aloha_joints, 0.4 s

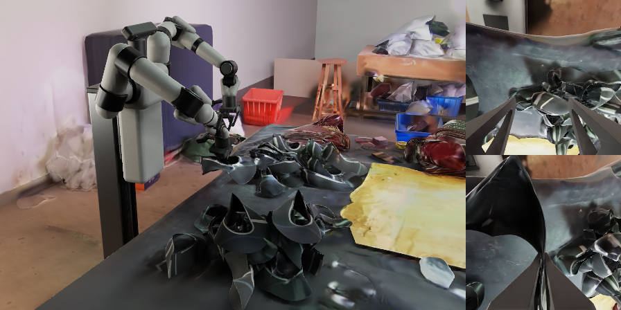R joints -66 1 -99 -101 -18 15 -44, 217 219 152, -7 36 -93, 17 92 34, 5. L joints -83 104 -98 -115 -86 -56 -8, 173 406 239, 3 1 -100, -8 100 0, 70. Camera 924 -1587 887, -33 88 -34, 94 35 0
[-1.450, 1.814, -1.712, -2.000, -1.508, -0.978, -0.135, 0.78, -1.158, 0.013, -1.719, -1.766, -0.309, 0.268, -0.774, 0.06]

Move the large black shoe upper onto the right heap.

[-1.450, 1.814, -1.712, -2.000, -1.508, -0.978, -0.135, 0.80, -1.252, 0.373, -1.595, -2.009, -0.156, 0.467, -0.693, 0.00]
